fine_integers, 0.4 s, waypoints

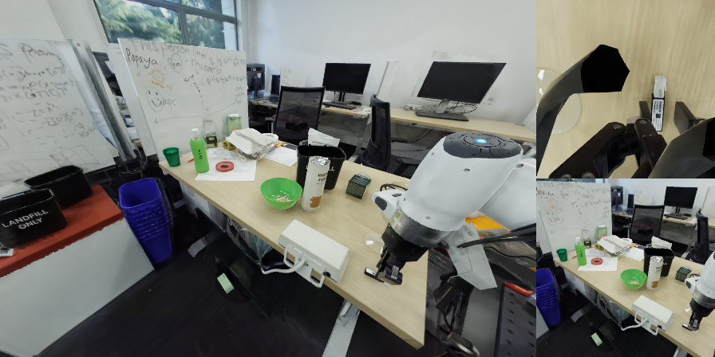R 335 72 34, 2 -8 -100, -30 95 -9, 30. Camera 330 450 451, 65 -54 -53, -63 -78 3
33533,7204,3399,-4687,30925,-1321,2997

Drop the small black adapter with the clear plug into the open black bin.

33926,7248,1487,-4680,30874,-1356,2998
